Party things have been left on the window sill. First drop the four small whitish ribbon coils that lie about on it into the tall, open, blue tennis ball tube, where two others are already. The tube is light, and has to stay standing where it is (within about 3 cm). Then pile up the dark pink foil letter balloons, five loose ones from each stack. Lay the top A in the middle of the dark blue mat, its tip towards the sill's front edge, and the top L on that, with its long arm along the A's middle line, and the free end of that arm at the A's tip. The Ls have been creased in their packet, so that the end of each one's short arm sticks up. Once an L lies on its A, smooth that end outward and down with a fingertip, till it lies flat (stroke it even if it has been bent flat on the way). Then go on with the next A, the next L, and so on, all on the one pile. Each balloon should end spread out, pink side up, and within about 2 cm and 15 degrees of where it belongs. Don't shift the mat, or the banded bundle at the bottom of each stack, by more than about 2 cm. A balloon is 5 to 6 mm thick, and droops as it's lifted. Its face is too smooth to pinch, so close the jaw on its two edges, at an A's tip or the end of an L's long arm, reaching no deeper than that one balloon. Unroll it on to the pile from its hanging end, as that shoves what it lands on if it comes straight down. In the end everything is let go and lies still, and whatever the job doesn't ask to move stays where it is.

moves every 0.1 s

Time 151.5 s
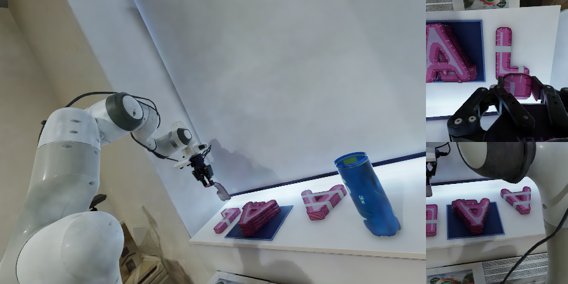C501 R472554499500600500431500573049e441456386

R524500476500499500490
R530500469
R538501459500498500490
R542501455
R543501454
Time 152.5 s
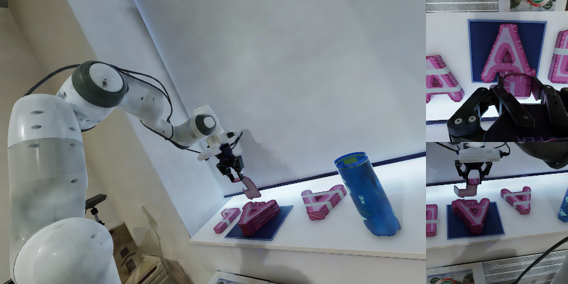C501 R505556464499600500428500570049e446446369

R487519484
R482521480
R480524479
R480526480
R484530483
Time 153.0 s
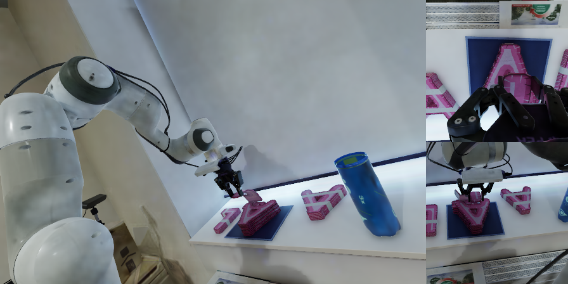C501 R496569454499600500428500570049e443444366

R486531485
R489533489
R491535492
R495532495
R498528497
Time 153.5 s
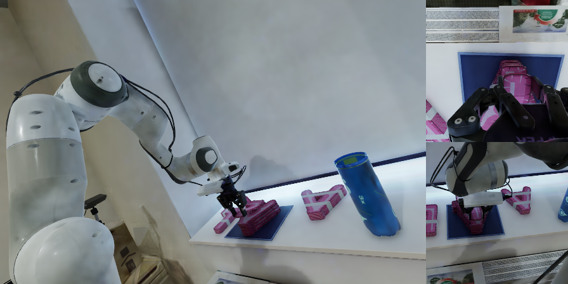C501 R491586449499600500428499570049e445446369

R500519499
R500515499
R501507500500499499518
R501501500500499499518
R501499500500500499517
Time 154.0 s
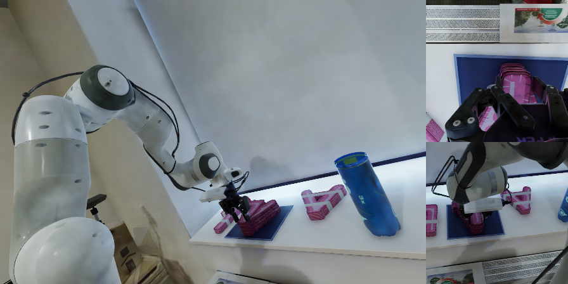C501 R491591449500600500428499569060e447448372

R501499499499500500511
hold
hold
hold
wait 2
R500492501
